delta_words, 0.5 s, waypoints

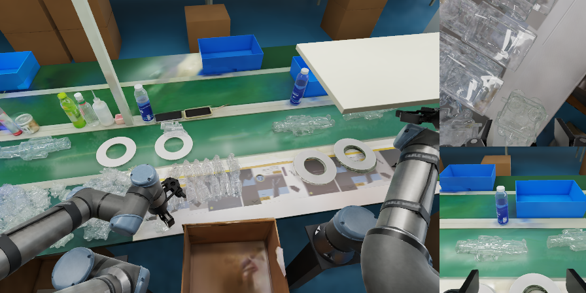R 623 531 585, -13 54 83, 99 -1 15, 88. L -219 895 372, 0 100 0, 71 -1 -71, 66. Camera 960, 0 77 63, 100 0 0

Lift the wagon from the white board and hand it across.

L left 1 down 4 away 1 tipaway 0 open 1
